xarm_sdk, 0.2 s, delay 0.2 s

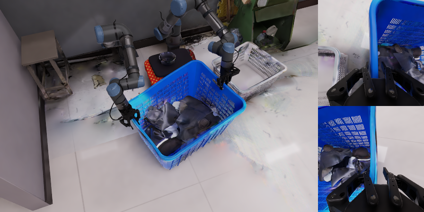R 854 -404 354, 41 23 -88, 24 -96 -14, 45. L 778 288 352, 34 -9 -94, 23 -96 17, 44. Camera 1612 -508 1650, -54 19 -82, 35 94 -1
right.set_servo_cartesian([854.2, -404.0, 354.1, -170.9, -26.4, 10.0])
right.set_gripper_position(437)
left.set_servo_cartesian([777.8, 287.9, 351.7, 169.6, -17.9, 16.8])
left.set_gripper_position(428)

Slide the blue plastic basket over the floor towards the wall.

right.set_servo_cartesian([852.4, -412.4, 352.0, -170.8, -26.2, 9.9])
right.set_gripper_position(435)
left.set_servo_cartesian([779.2, 280.3, 352.7, 169.5, -17.9, 16.8])
left.set_gripper_position(433)
